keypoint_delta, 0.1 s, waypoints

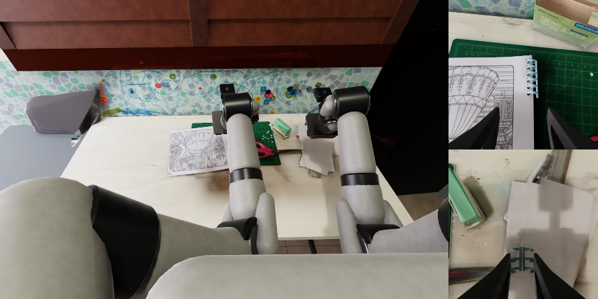R 283 469 535, 0 82 57, 100 0 1, 22. L 7 467 564, -9 75 65, 99 1 13, 45. Base. Camera 542, 0 71 70, 100 1 0

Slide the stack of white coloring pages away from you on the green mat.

R499500500507501501496500500 L504527522507496505497496507 B500501500
